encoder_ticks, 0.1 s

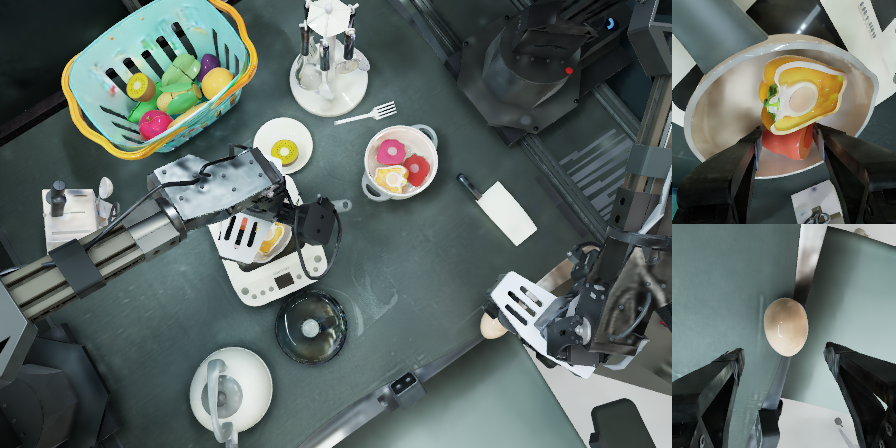R joints 49 20 7 -1 64 -143, -303 -177 69, 1 0 -100, -98 -20 -1, 61. L joints 5 29 -4 6 80 51, 50 60 57, 7 24 -97, -65 75 14, 39. Camera -123 13 716, 13 -10 -99, -58 -81 1
2607,2272,2129,2033,2777,419,61,2101,2380,2000,2111,2957,2624,39

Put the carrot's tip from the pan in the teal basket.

2607,2272,2129,2033,2777,419,62,2100,2366,1995,2110,2969,2624,21
